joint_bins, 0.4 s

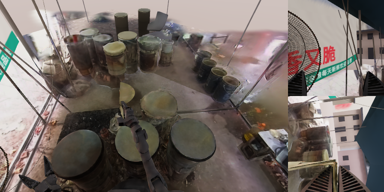R joints -34 5 -26 -120 -86 -8 50, 676 78 337, 91 41 -7, 10 -7 99, 11. L joints 133 -3 -22 -161 -15 -17 41, 222 555 303, 64 75 15, 76 -65 -2, 119. Camera -53 -67 1160, 70 -3 -71, -2 -100 2

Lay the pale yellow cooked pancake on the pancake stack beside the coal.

147 127 130 160 125 112 114 0 128 128 128 128 128 128 128 252
